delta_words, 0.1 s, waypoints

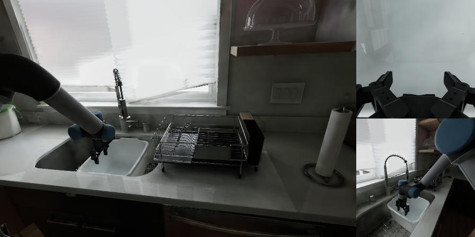R -500 613 903, -10 99 2, -18 0 -98, 85. Camera 792, -2 38 92, 100 5 0

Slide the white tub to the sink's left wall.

R left 33 down 3 away 7 ccw 1
